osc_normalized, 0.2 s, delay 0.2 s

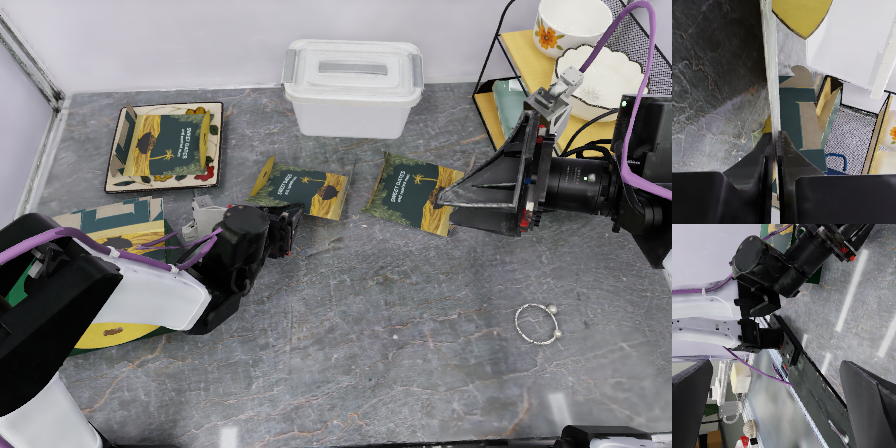R 273 -143 267, 32 91 -26, 23 -34 -91, 84. L 385 65 65, 88 -18 -43, 41 -13 90, 2. Camera -2 -8 707, 49 1 -87, 0 -100 -1

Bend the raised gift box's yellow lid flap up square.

[-0.007, 0.000, 0.002, -0.003, 0.007, -0.002, -1.00, 0.003, -0.003, -0.037, -0.005, 0.002, 0.005, 1.00]
